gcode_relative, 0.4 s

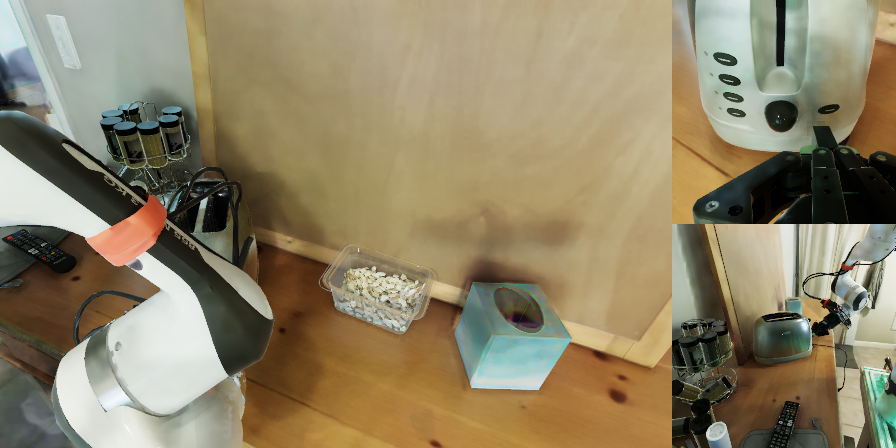R 369 -227 50, 69 55 -47, 61 -79 -2, 0. Camera 93 -550 549, 73 34 -59, 46 -89 5

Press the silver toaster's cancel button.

G91 G1 X0.0 Y-0.6 Z-0.3
